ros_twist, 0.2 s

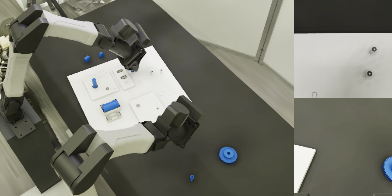R 403 -231 78, 78 3 -62, 4 -100 0, 17. L 469 143 41, 61 -14 -78, -23 -97 -1, 30. Camera -62 -598 1098, 37 45 -81, 78 -63 0

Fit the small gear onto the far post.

right_twist: {linear: {x: 0.058, y: 0.141, z: 0.013}, angular: {x: -0.01, y: -0.05, z: 0.25}}
right_gripper: {position: 0.000}
left_twist: {linear: {x: -0.002, y: 0.002, z: 0.034}, angular: {x: -0.02, y: -0.08, z: 0.02}}
left_gripper: {position: 0.030}
